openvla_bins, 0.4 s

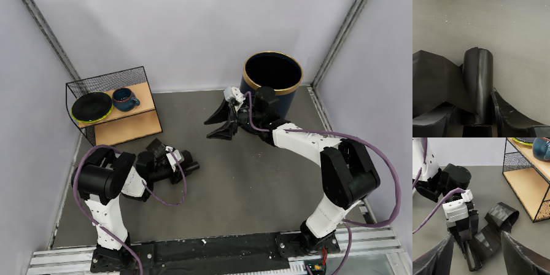R 9 -32 746, -99 12 -6, -13 -81 57, 54. L -75 127 920, 87 -21 45, 44 74 -51, 27. Camera 858, 0 -55 -84

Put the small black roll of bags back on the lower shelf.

128 128 128 128 128 128 159 128 128 127 128 128 128 0
